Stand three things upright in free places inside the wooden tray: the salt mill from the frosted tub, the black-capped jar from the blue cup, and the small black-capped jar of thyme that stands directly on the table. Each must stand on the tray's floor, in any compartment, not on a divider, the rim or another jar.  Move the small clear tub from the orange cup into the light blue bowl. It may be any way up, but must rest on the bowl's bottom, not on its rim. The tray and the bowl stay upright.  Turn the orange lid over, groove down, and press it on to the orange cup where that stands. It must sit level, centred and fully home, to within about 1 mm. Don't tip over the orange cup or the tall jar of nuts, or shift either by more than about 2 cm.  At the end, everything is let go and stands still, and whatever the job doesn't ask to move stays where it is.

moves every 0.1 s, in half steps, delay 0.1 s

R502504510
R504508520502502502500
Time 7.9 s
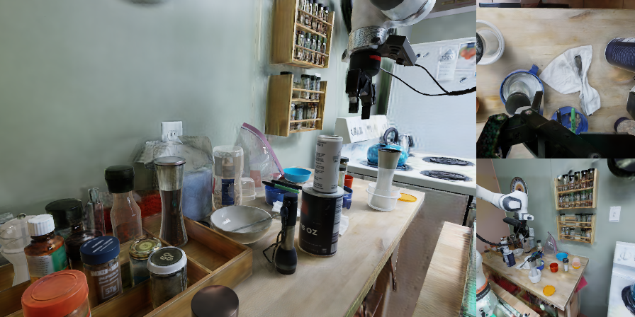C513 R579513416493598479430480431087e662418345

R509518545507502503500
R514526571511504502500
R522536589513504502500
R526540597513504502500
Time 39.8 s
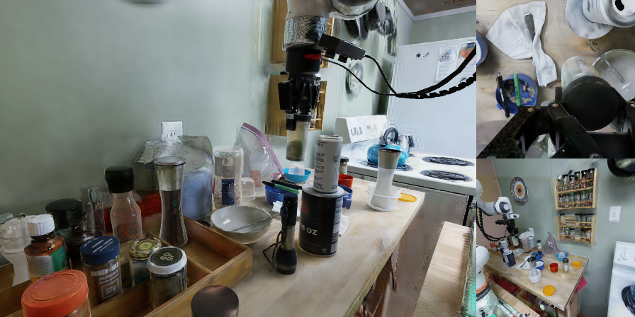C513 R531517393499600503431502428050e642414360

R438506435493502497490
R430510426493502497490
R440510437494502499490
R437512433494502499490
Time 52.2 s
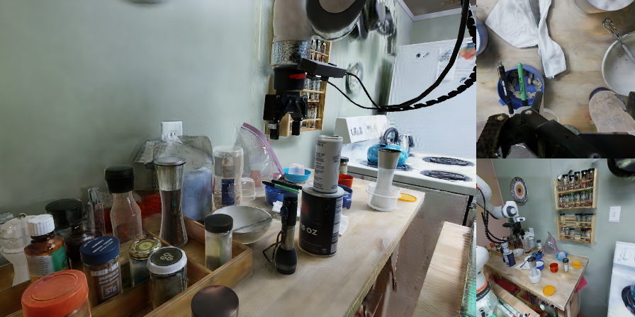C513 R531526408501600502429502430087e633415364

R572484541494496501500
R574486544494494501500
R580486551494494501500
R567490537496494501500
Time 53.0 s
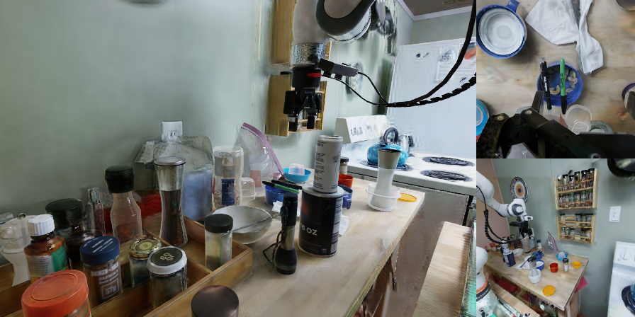C513 R546524426500600501429501430087e639415365

R566506542498494500500
R566512542498494500500
R572516553498494500500
R559514541498494502500
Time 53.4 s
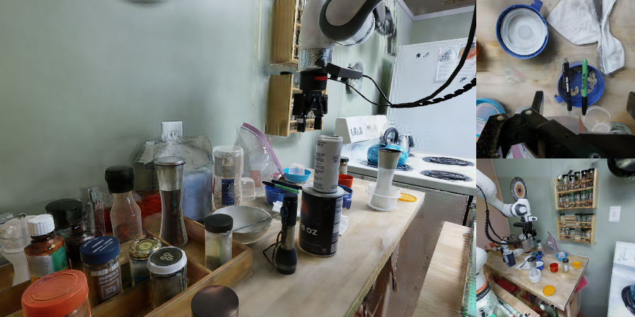C513 R552525433501600501429501430087e640415366

R558518545498494502500
R557524550499494504500
R561530559501494504500
R550528547500494502500
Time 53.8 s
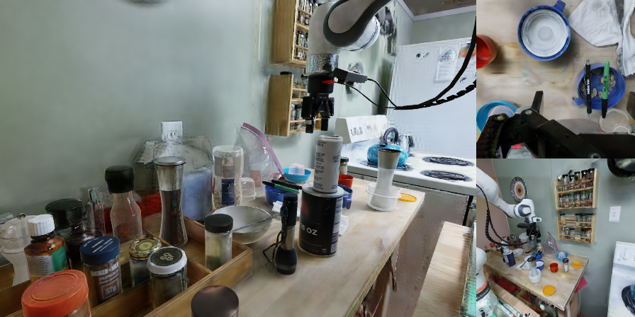C513 R561527443501600500429501430087e641415367

R551530551500494502500
R552530553500494502500
R558532564500494502500
R547526552500494502500
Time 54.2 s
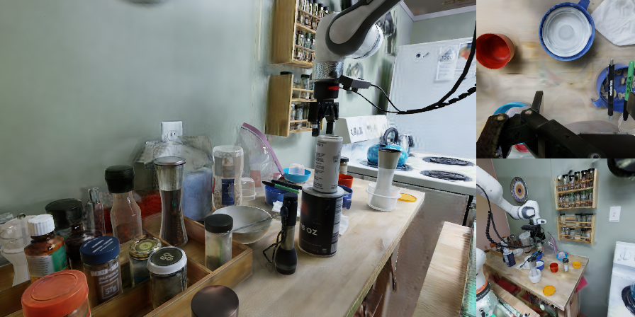C513 R569530451502600500429501430087e640415369

R548526554500494502500
R546526558501494504500
R553528569501494504500
R542522557
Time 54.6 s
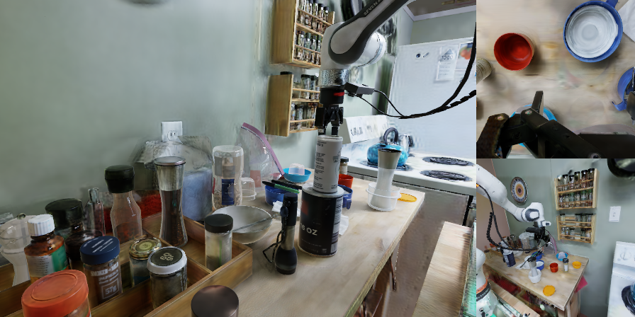C513 R577534459502600501429502429087e638416372

R541522559
R539524561499496504500
R545526569497496505500
R536522556497496505500
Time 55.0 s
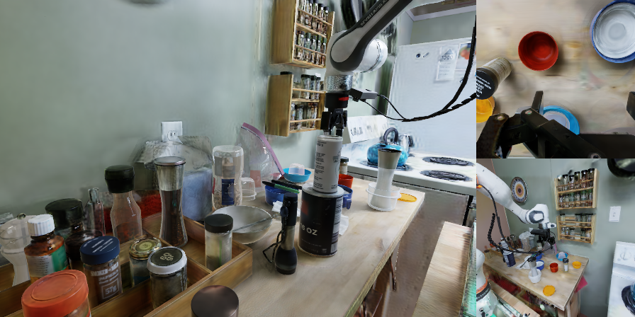C513 R583537467502600501429502429087e636416375

R539524560497496505500
R539526563499496504500
R545528572499498506500
R534524558499498506500
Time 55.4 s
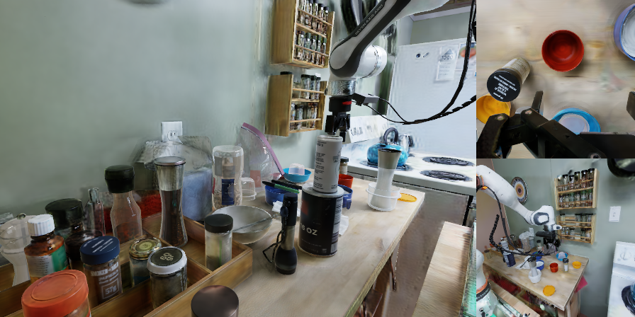C513 R591541477502600500430502429087e632418380

R539524561
R537524562499496504500
R537524564499496504500
R532520555499496504500
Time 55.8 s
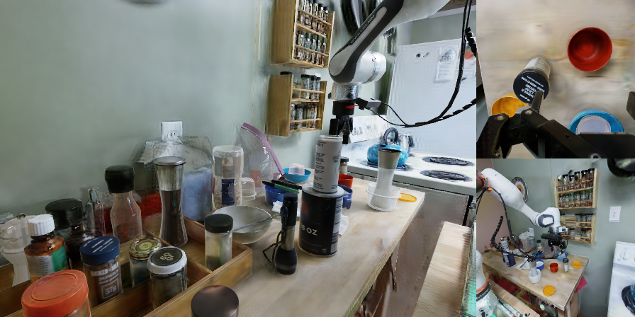C513 R597544485502600500429502429087e628420385

R526520548501496504500
R521516541501496506500
R517514535499496506500
R517510531499498506500
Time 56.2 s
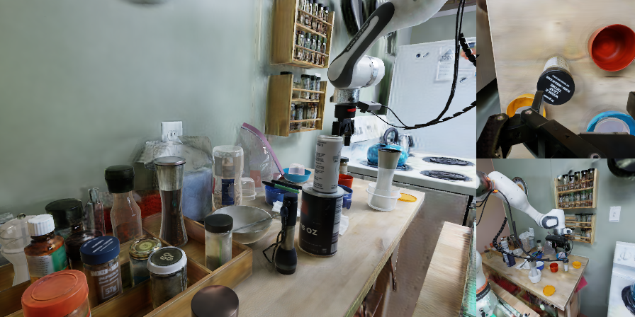C513 R601546491503600500430502429087e626422390

R514508528499498506500
R513508524499498506500
R510508520499496506500
R510508518499496506500
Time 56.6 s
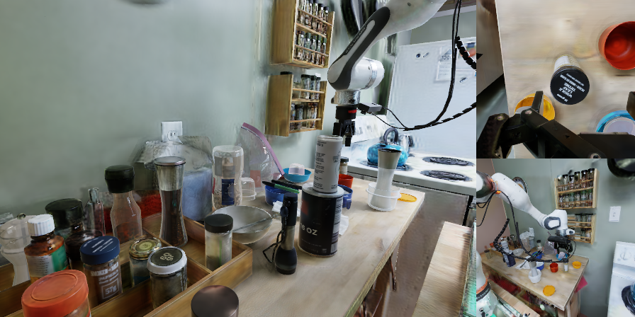C513 R604547494503600500429502429087e624424392

R510506518499496506500
R507504515499498506500
R504504509499498506500
R501502506499498506500
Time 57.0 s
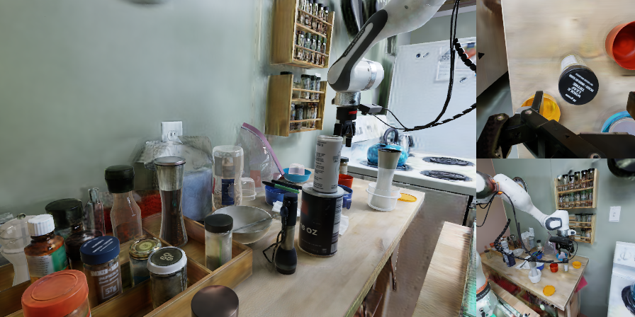C513 R605548496503600500430502429087e624425393

R501502504499498506500
R500500502499496506500
R500500502499496506500
hold
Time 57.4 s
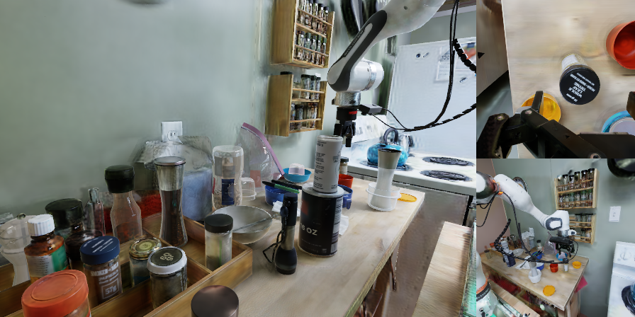C513 R605548496502600500430501429087e624425394

hold
hold
hold
R496500499
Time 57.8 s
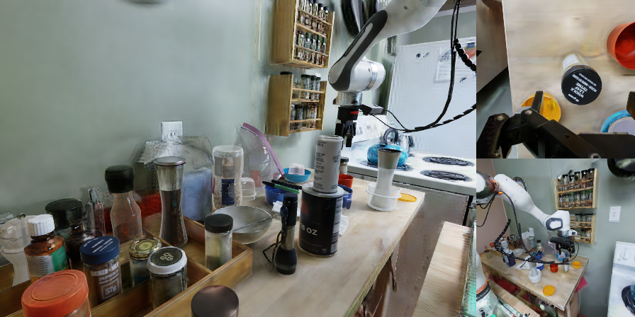C513 R606548496500600500431500428087e624425394

R496500499
R496508501
R496516501
R496538503
R499556504
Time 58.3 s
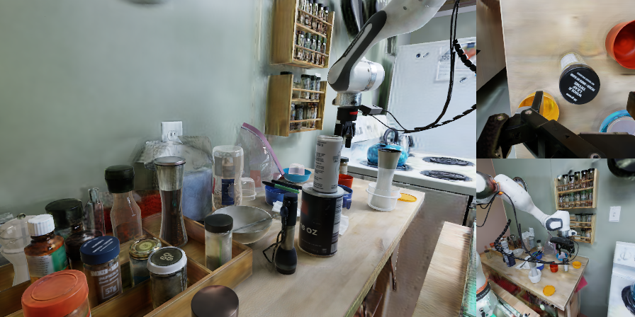C513 R605549496500600500431500428087e623426395

R499568504
R500572502
R500562502
R502548502
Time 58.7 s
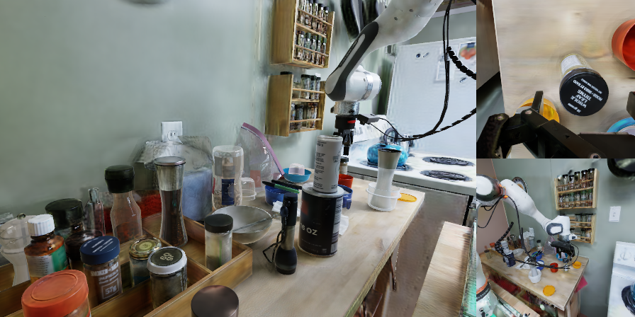C513 R604559497500600499431500428087e620428399

R502530502
R502516502
R502506502502500500460
R500502500502500502460
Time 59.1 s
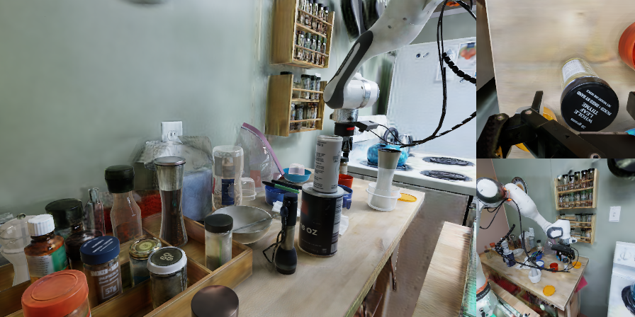C513 R604563497501600499431500428084e618430401

R500500500500500502460
R500500498500500500460
R502500498500500500463
R502500498500500500473
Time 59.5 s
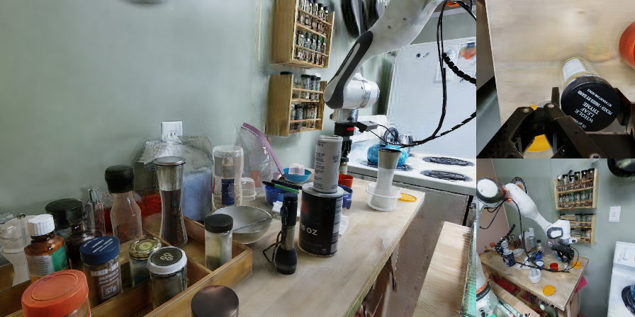C513 R604563497500600500431500428050e618430401

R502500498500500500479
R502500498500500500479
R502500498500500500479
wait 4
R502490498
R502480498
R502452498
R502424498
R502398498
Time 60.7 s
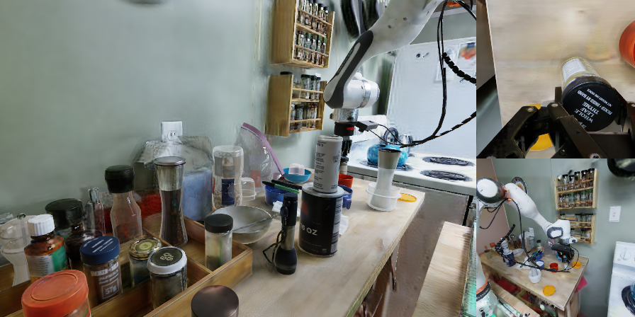C513 R604561498500600501431500427050e620429400

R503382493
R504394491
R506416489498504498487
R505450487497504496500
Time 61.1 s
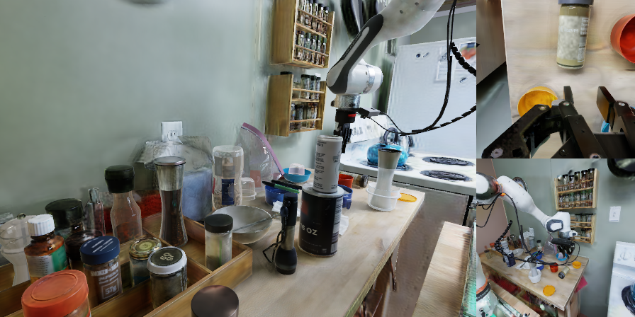C513 R604547499498600502432500427029e624426395

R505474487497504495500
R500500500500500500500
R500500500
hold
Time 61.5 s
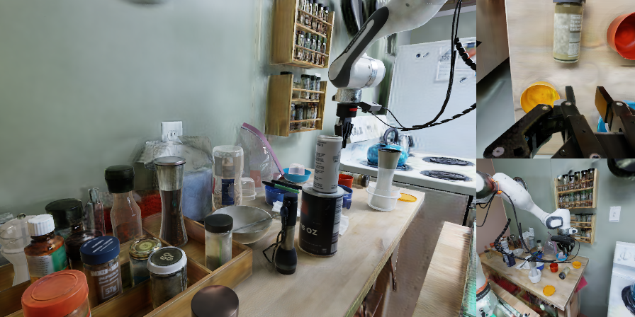C513 R604545499498600502432500427029e625424394

hold
R500500498e498500498
R497504496499498504500e498500500
R494508493498498509500e500500500
R491512487497496515500e502498500
R491516486498494521500e506498499
R491520484499494525500e508498498
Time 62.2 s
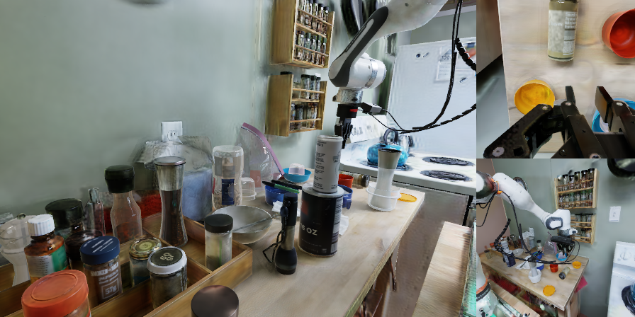C513 R602546497491600500434494425029e626424394

R492520483502494528500e512496498
R492520481504494532500e514496497
R490518482507492533500e518494496
R490516482509494535500e519494494
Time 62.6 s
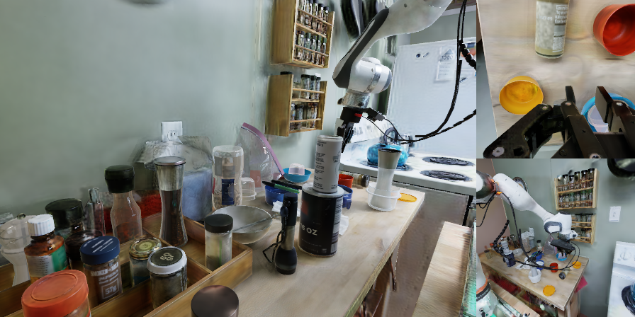C513 R601550495475597501438485423029e627424394

R494512481513496536500e521492492
R498510482517498535500e522490489
R505508483521498532500e524490487
R511504483524500530500e525488485
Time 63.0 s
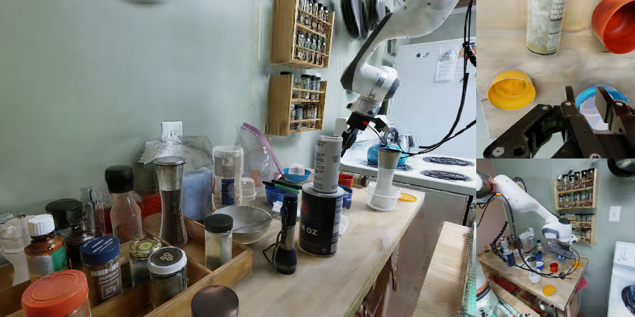C513 R601554494458590507442479421029e629424395

R517502484526504527500e527486482
R523500485527506523500e527486480
R529500484528508519500e526486478
R533498481527510515500e526486478
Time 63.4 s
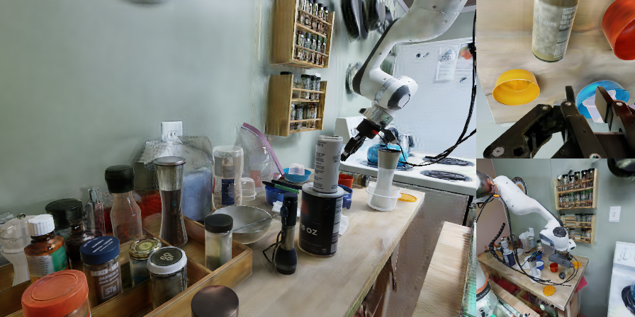C513 R605557494447583521441482421029e631424395

R535500481527512511500e526486476
R536500478526512507500e524486477
R538500478525512503500e522486477
R538498476522510500500e520486476
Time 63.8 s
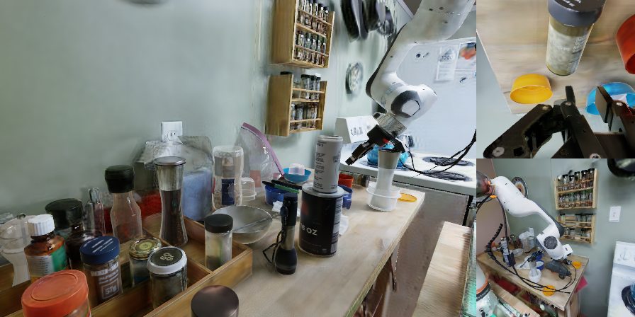C513 R611560492446577535436490424029e633423395

R534496477518510498500e520486476
R528494478516508499500e518488476
R523492481514508499500e516488478
R517490484512506500500e514488479
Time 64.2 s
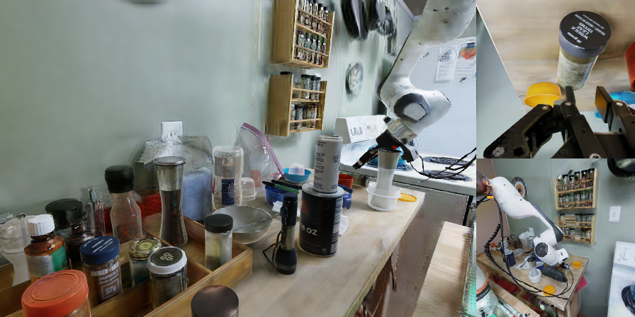C513 R617563489450575543432497427029e634423394

R510486488508504500500e512490479
R501482494506502501500e511490482
R495480497
R494478499
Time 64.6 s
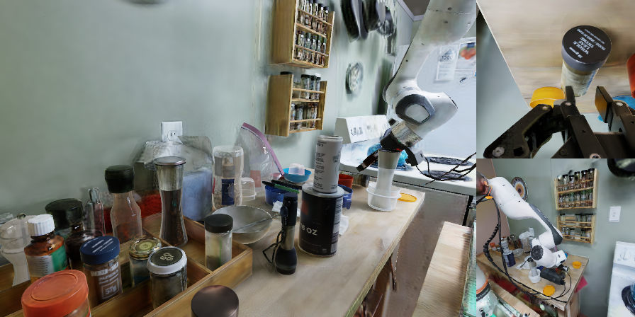C513 R619563488452574546430499428029e635422394

R494480499
R496480499
R496482499
R498486498
